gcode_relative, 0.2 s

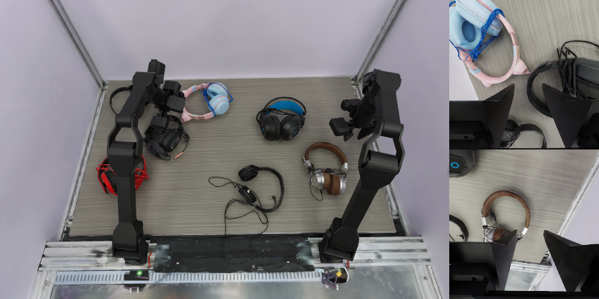R 352 -414 139, -12 0 -99, 16 -99 -2, 45. L 512 226 87, 23 -21 -95, -92 27 -28, 48. Camera -171 9 960, 51 2 -86, 0 -100 -2

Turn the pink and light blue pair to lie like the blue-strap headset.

T1 G91 G1 X0.0 Y0.0 Z0.0 A0.0 B0.0 C0.0 S45.0
T2 G91 G1 X3.5 Y-1.5 Z0.7 A-0.9 B0.1 C9.6 S47.4
